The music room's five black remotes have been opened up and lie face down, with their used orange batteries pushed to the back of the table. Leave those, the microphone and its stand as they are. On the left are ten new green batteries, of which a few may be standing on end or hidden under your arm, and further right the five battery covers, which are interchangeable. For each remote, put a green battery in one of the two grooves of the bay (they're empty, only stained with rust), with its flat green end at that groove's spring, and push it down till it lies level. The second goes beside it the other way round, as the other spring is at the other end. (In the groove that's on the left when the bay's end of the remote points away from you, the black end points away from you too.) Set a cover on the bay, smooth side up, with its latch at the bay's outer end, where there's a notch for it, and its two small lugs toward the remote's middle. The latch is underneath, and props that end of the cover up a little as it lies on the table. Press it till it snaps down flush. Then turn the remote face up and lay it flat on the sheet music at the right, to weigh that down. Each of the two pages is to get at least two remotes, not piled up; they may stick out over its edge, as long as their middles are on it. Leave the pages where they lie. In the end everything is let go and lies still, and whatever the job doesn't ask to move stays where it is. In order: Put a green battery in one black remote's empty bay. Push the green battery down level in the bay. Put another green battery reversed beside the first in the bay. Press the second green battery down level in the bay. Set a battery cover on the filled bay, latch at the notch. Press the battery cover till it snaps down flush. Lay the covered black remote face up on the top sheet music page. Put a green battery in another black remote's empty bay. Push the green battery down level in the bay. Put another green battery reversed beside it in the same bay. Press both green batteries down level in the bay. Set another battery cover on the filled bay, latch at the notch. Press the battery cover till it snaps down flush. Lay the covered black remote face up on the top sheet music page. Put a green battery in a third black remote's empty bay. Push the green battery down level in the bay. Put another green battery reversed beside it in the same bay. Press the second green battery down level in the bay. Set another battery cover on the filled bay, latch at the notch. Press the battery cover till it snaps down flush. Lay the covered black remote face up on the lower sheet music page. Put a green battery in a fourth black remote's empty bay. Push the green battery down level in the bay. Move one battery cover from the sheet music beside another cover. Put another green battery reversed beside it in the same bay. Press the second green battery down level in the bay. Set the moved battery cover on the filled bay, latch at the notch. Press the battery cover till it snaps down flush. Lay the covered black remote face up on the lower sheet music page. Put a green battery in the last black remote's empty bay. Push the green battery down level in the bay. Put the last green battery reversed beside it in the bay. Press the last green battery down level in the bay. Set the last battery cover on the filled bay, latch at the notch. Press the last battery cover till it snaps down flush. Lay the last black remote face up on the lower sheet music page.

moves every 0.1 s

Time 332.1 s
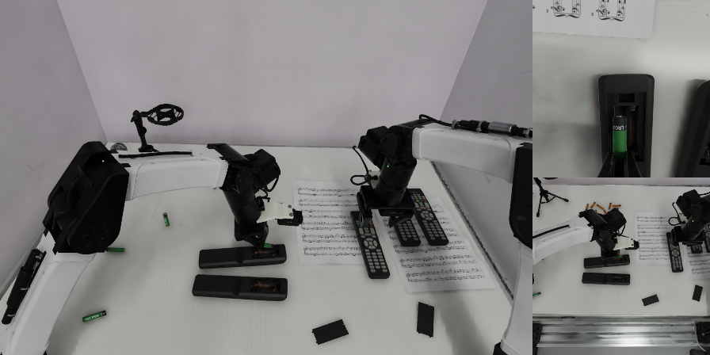C541 R565649376501600505400501497062 L497659369525597499505498400009

L500514500
L500506500
hold
hold
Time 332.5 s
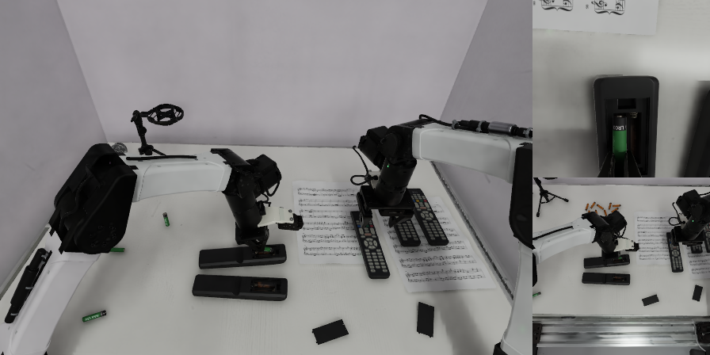C541 R565649376501600505400501497062 L497661369524597498505497400009

hold
L501500499500500499492
L503499499499500498492
L503498499
